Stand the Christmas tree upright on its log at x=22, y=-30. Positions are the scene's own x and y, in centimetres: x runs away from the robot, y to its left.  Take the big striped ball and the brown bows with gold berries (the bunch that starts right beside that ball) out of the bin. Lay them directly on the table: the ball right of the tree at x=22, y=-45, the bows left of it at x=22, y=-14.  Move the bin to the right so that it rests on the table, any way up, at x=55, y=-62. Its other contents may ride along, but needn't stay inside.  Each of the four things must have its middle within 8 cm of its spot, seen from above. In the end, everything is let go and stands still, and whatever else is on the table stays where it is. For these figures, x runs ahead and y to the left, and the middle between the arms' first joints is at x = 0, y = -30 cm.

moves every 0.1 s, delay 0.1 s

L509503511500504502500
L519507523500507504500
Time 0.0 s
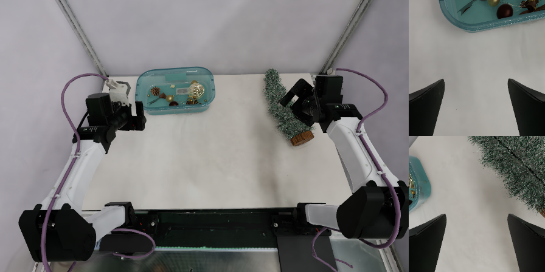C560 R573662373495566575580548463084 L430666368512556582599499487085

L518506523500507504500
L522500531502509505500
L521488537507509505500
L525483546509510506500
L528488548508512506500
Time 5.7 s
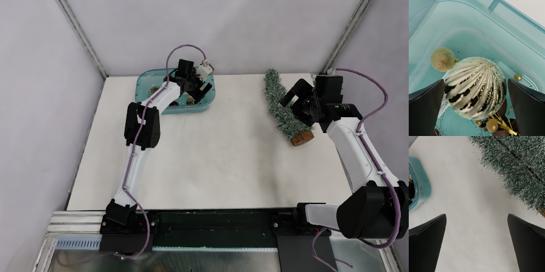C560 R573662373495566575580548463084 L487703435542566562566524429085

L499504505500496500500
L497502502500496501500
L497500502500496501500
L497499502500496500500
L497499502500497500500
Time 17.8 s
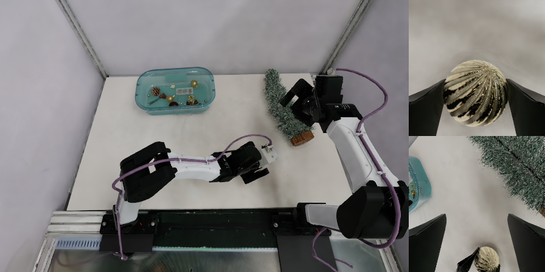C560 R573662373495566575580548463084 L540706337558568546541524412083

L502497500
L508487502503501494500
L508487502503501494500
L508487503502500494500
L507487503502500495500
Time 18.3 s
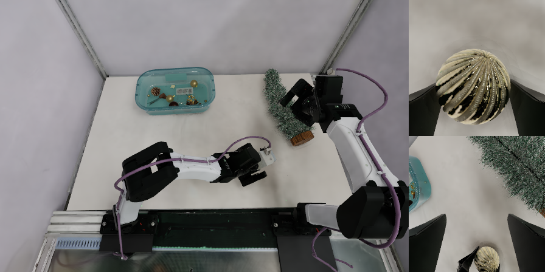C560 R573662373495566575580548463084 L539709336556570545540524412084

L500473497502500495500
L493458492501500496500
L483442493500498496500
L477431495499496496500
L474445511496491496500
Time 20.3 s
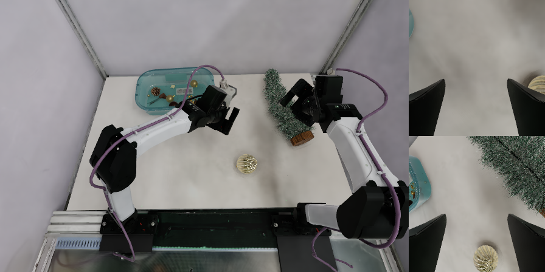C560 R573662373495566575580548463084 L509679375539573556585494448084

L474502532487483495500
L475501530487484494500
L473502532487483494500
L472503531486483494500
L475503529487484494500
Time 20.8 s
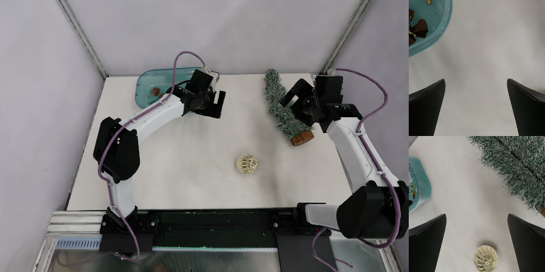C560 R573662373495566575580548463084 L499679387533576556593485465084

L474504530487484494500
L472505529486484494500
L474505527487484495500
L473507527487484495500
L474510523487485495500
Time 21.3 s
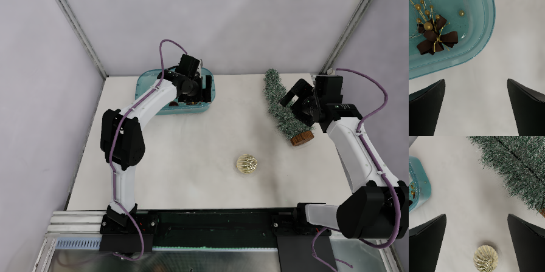C560 R573662373495566575580548463084 L489679400527579554596477486084

L478511520487486495500
L481511516488488495500
L484511511489490496500
L487509507490491496500
L490508506492492497500
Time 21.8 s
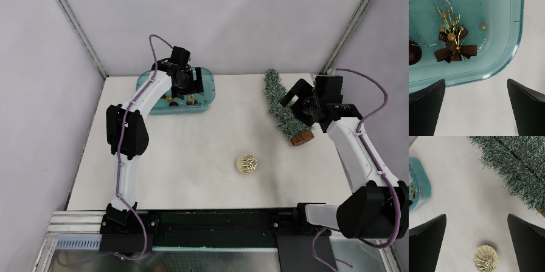C560 R573662373495566575580548463084 L482681408523583551596472501084

L491507505493493497500
L491507505493494497500
L491507505493494497500
L491507506494494497500
L490508505494494497500
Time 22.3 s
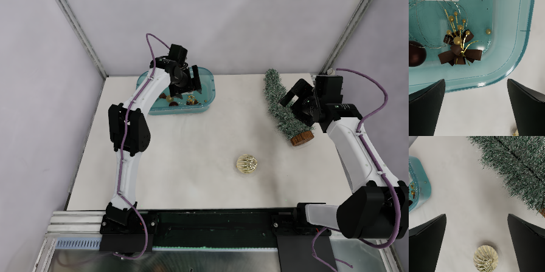C560 R573662373495566575580548463084 L480682411522584549595471507084

L492507503494495498500
L495505501495497498500
L497504500496497498500
L497504498496498498500
L497504498496498498500
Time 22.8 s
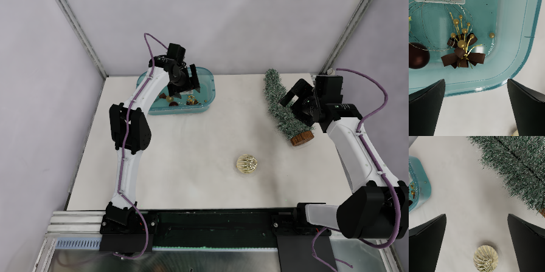C560 R573662373495566575580548463084 L479683412522585549595470510084

L497504498496498499500
L497504499496498499500
L498503500497498499500
L499503499
hold
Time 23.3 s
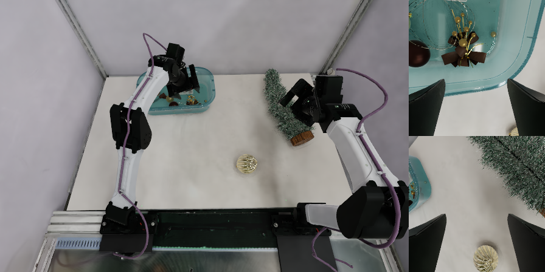C560 R573662373495566575580548463084 L478684412522586546594469513084

hold
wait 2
L499510504
L497521507
L496532507501501500500
L495540505
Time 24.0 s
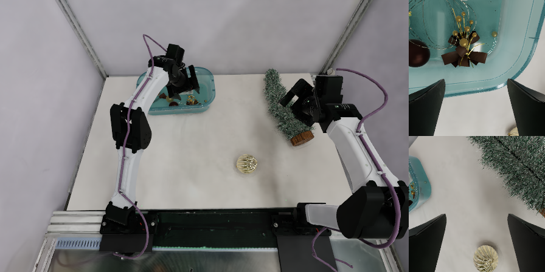C560 R573662373495566575580548463084 L478688412522587545594469514084

L496530505
L499511499502502499500
L502499494501503499500
L501498487499503499500
L501494485499503499500
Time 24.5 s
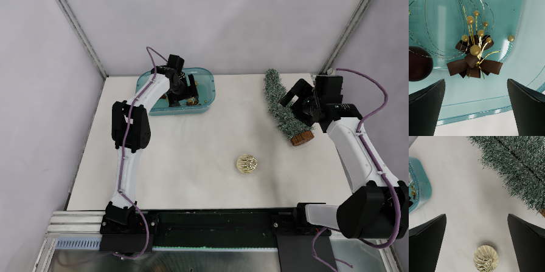C560 R573662373495566575580548463084 L476698411522588542594470515084

L500492482497503499500
L500488483497503499500
L501484484497503499500
L500484483496503499500
L500484482496504499500
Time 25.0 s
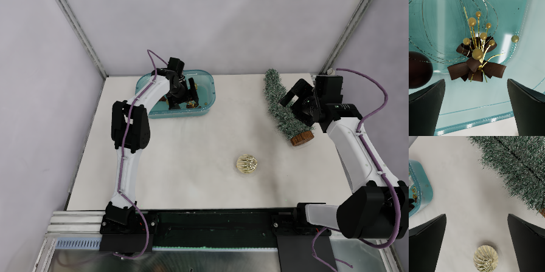C560 R573662373495566575580548463084 L476700407523590536594470515084

L500483483496503499500
L500482487498503499500
L500481490
L500480494
L500480496502502499500
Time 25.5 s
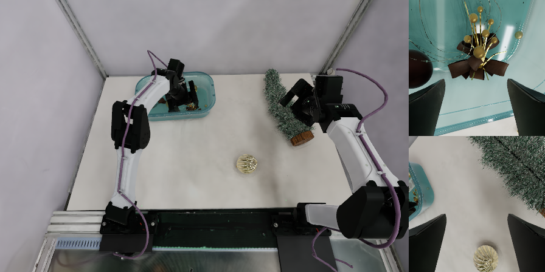C560 R573662373495566575580548463084 L476701404524592532594470516084

L500480496502502499500
L500480497503502499500
L500480497503502499500
L500483499503502499500
L500489501
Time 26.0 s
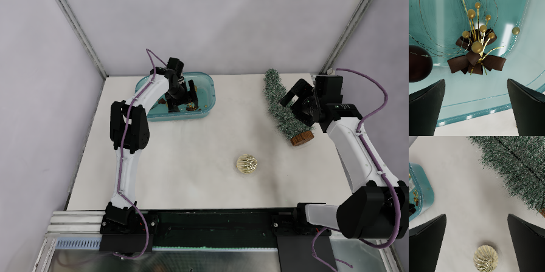C560 R573662373495566575580548463084 L476696403525591532594469514084

hold
L499506501
L499506502
L500506502
L500506502
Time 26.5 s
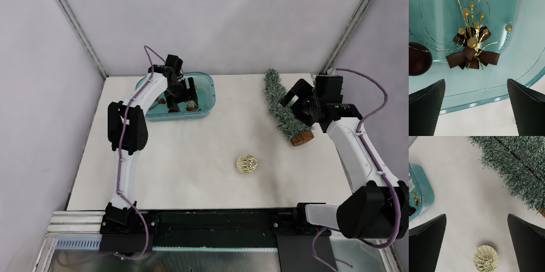C560 R573662373495566575580548463084 L476694403526591533594469513084

L500506502
L500506502
L500506502
L500506501
L500506501
L501514506
L503523511500499501500
L504529515
L505531516
L504520513
L503512515504498501500
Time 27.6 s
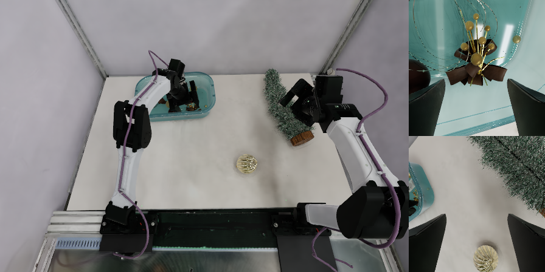C560 R573662373495566575580548463084 L478704407525592531594470513084

L503508516506497503500
L502504514506497503500
L503505516507497506500
L504506514508496509500
L505505515509496511500
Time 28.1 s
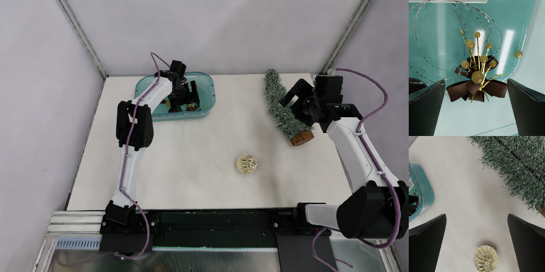C560 R573662373495566575580548463084 L477706411522590537595471513084

L504504512508496509500
L506505508507498513500
L505506506506498516500
L504506505505498517500
L503509501503498519500
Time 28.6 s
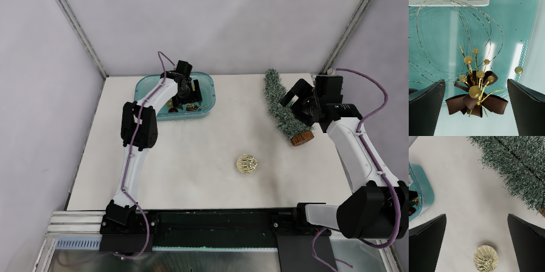C560 R573662373495566575580548463084 L479707416510589545598482513084

L500510497502499520500
L497509495501499517500
L494507493500499513500
L493504494499499509500
L494502496500499506500
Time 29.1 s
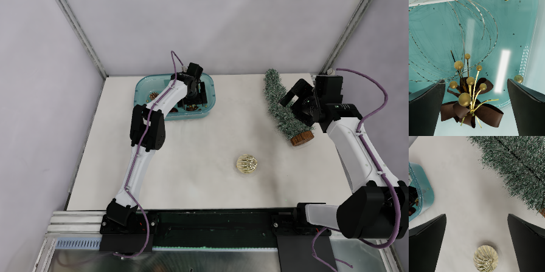C560 R573662373495566575580548463084 L481710416499588547599495512084

L496501496499499505500
L497502495499499505500
L497502496499499504500
L498502497499499503500
L501502498
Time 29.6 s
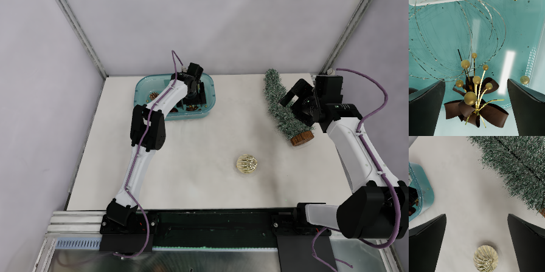C560 R573662373495566575580548463084 L479710415494588547599499514084

L502501498
L503501499
hold
hold
hold
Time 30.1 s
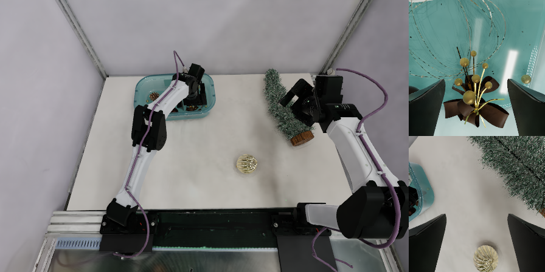C560 R573662373495566575580548463084 L479710415493589546599500513084

hold
L500499501501500499494
L500499501501500499494
L500500501501500500488
L500500500500500500488
L500500500500500500488
L499500500500500500488
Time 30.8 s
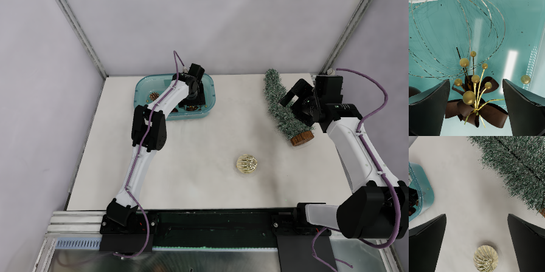C560 R573662373495566575580548463084 L479710415494588546599500513069

L499500500500500500488
L500500500500500500494
L500500500500500500494
L500500500500500500494
L500500500500500500504
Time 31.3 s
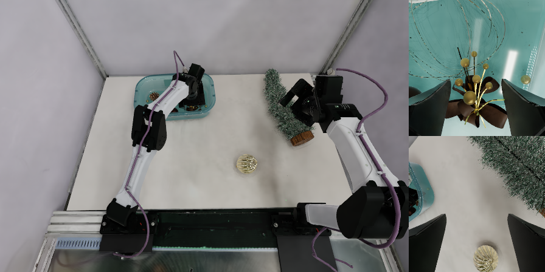C560 R573662373495566575580548463084 L479710415494588546599500513068

L500483497502503500500
L500466495503506500500
L500447493504513500500
L502430492506518500500
L502420490507524499500
L502417488507527498500
L494430477504527498500
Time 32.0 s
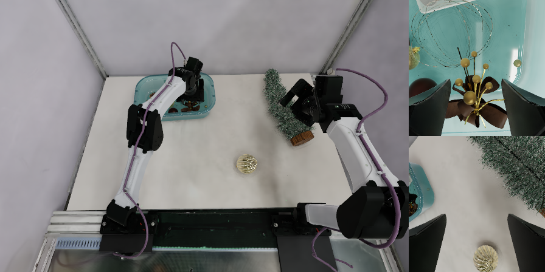C560 R573662373495566575580548463084 L480694413501586552600501496068

L488446467502526499500
L487467471499518500500
L491475486502512498500
L498480501504507497500
L501488501502505497500
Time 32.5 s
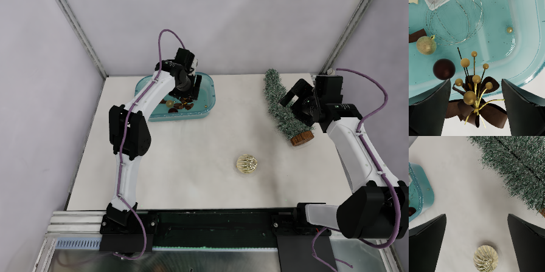C560 R573662373495566575580548463084 L476683405510586550597502476068

L501488501502503497500
L501486501502502497500
L500486502502501497500
L500487502503501498500
L500487502503500498500
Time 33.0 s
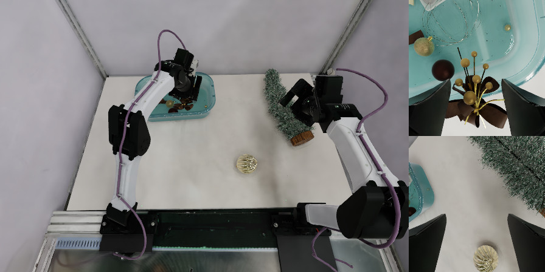C560 R573662373495566575580548463084 L476683405513586549596501474068

L501488501
L501492501
L501498501
L501503502
L501504501
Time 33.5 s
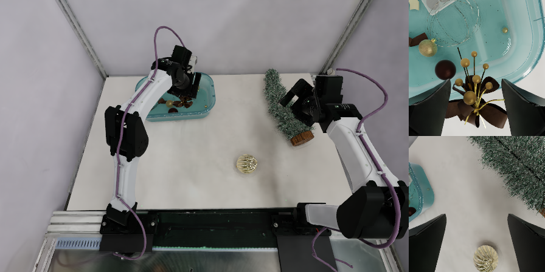C560 R573662373495566575580548463084 L476679405514584552596500473068

L501504501
L501504501
L500504501
L500504501
L500504501
L500504500
L500504500
L497504486
L494504471498500501500
L493504468
L494493462
L495485463502500498500
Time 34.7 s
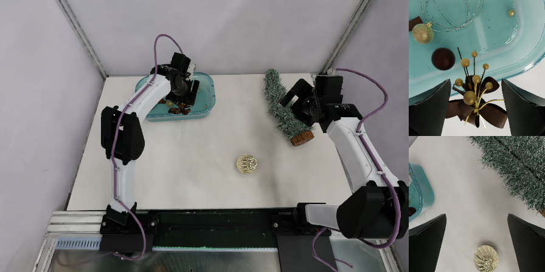C560 R573662373495566575580548463084 L473683398513587548596501473068

L495490454
L495495451500500499500
L495501451
L494505452499499500500
L492510453
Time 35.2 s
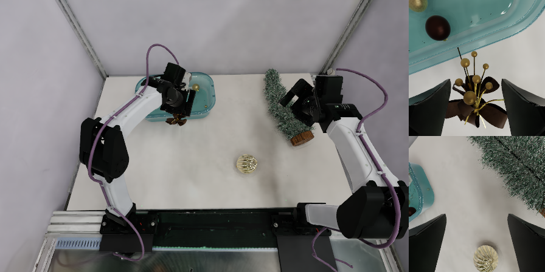C560 R573662373495566575580548463084 L471681380514587547596499472068

L492512454
L491515454500498501500
L491517455499498501500
L491519457
L491521457
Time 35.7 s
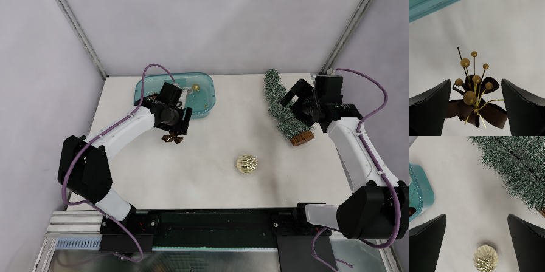C560 R573662373495566575580548463084 L468686363515588546596499472068

L491525457499498502500
L491527458499498502500
L491529461499498502500
L491534468499497501500
L493535477500497501500
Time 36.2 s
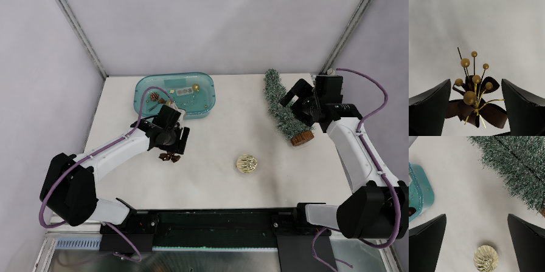C560 R573662373495566575580548463084 L465695347514589544596499471068

L495533484500497501500
L496529489
L497520492
L497519494
L497518495
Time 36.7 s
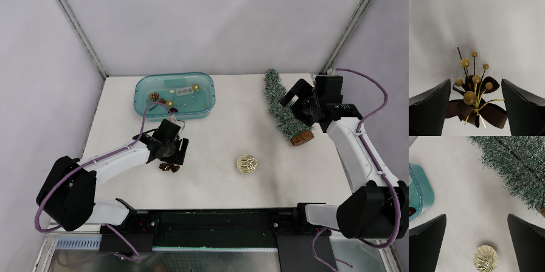C560 R573662373495566575580548463084 L464704344514588545596498473068

L496519494
L495521493499499503500
L495522492498499503500
L495523491497499504500
L494523491497499504500
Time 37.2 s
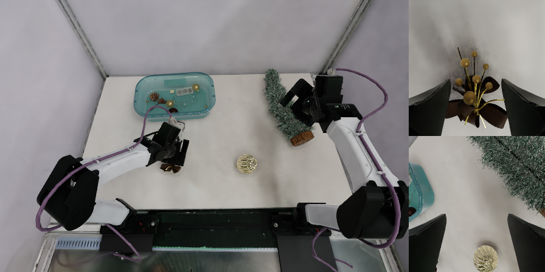C560 R573662373495566575580548463084 L465707344515587547596498473068

L494520491497499504500
L494517491497499503500
L494514491497499503500
L494513491497499503500
L493513490497499504500
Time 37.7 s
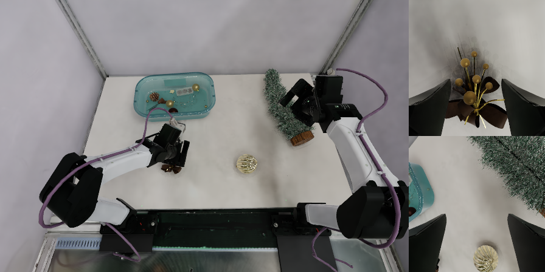C560 R573662373495566575580548463084 L465708345516587547596498473068

L492514489497499504500
L493512490497499504500
L495508494498499503500
L498503498
L498502498
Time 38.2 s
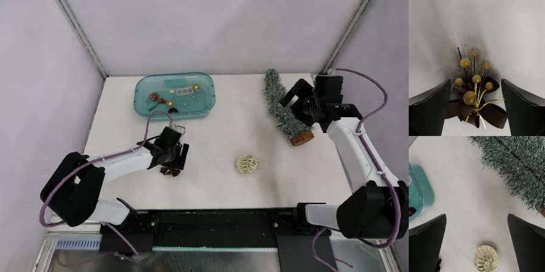C560 R573662373495566575580548463084 L464711342513588546596500473068

L498502498
L498502498
L498502498
L498502498
L499502498
L499502498
L499502498
L499502498
R504503502499496497500 L499502498499500500517
R507506504497491494500 L499502498499500500517
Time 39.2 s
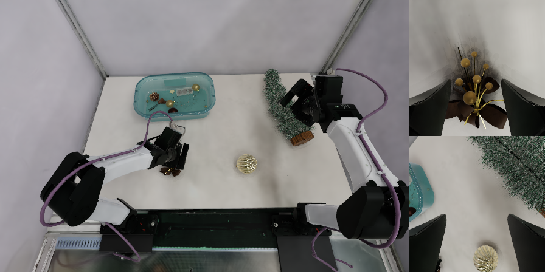C560 R573662373495566575580548463084 L464711342512588546597500474070

R512510508495485489500 L499501498499500500514
R515511510494481486500 L502496502
R516510510494477484500 L501482502
R515509508494475484500 L501468502
R513509506494475485500 L498454501502500499500
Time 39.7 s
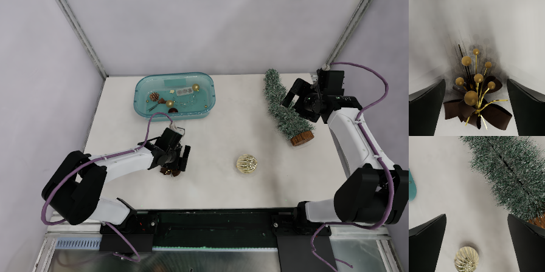C560 R578667377492572569591534476084 L462712340510590543597502474083

R512510505494476485500 L498441505506500497500
R509508502495480488500 L498444507508500496500
R510508503495480488500 L488449504512499496500
R511508504494480488500 L478454502515497497500
R510506504495483490500 L477461503515497497500
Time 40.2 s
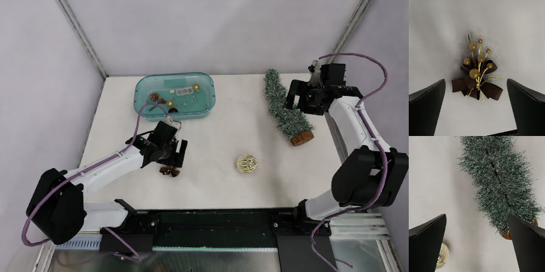C560 R583670380488577562598518497084 L461696340513586549597499475083

R510508503495483490500 L475464503516497498500
R508507500495485491500 L476472501513498499500
R508506501495485492500 L477477500512498500500
R507505502496487493500 L480477501511498499500
R505503500497491496500 L487483503509499500500
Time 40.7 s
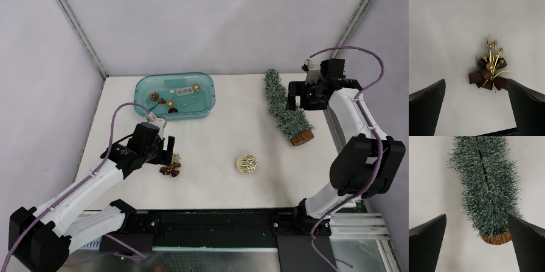C560 R586673383488581557599506512084 L453685339514576563598499480083

R504503498497492497500 L489485503508500500500
R504502499497493497500 L490488503507500501500
R504502500497493497500 L489487503507500500500
R503502501497493498500 L490484504508500499500
R503502500497494498500 L491485504507500499500
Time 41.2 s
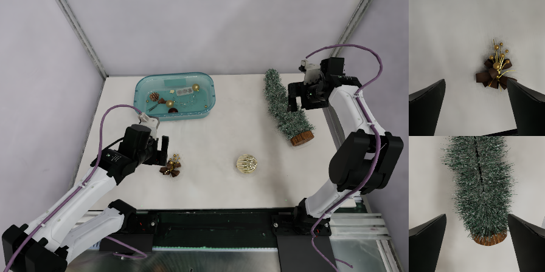C560 R588674383488583554598502519084 L449682339513572568598500482083

R503502500497495498500 L493486503507500499500
R503502500498495498500 L494487502507501499500
R502502499498496499500 L496488502506501499500
R502501498498497499500 L497490503505501500500
R502500498498498500500 L499492504504501500500
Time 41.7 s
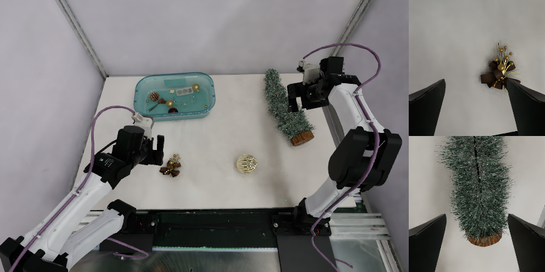C560 R589675384488584553597499524084 L447679339512569571599500483083

R501500498 L500493504503502500500
L500493504503501500500
L500493504503501500500
L500493504503501499500
L500493504503501499500
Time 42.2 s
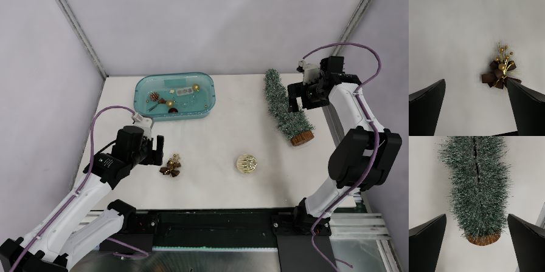C560 R589675383488585552597499524084 L446679339512569571598501483083

L501493504503501499500
L503493503503501498500
L504494503503501498500
L503495503
L503496502
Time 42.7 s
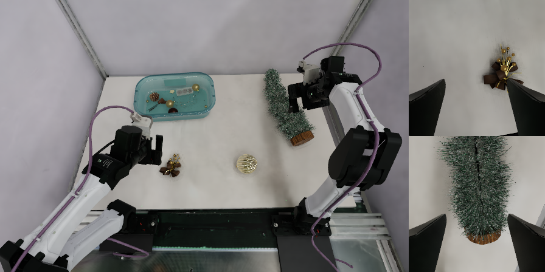C560 R589675383487585551597500525084 L446678340512568573598501482083

L502498501
hold
hold
hold
R500504506495499498500
R499509510489498496500
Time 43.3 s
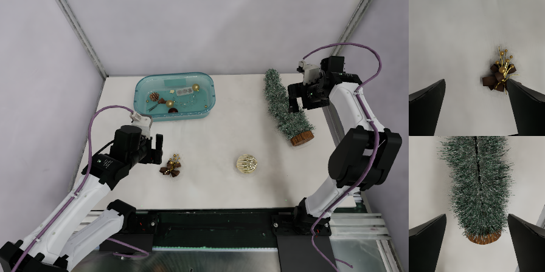C560 R589675383487585551597500525084 L446678340513567573598501482083

R498514516483496494500
R498521513477496492500
R495524507473495490500
R495524502471495489500
R497527495473495490500
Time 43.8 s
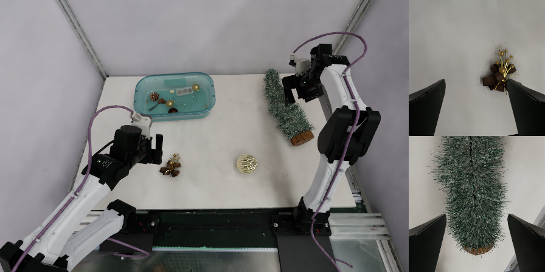C560 R588680396490594533595500530084 L446678340513567573598500482083

R499529490476496491500
R501533483481498493500
R502531483486499495500
R501527486490499496500
R500521489493499497500
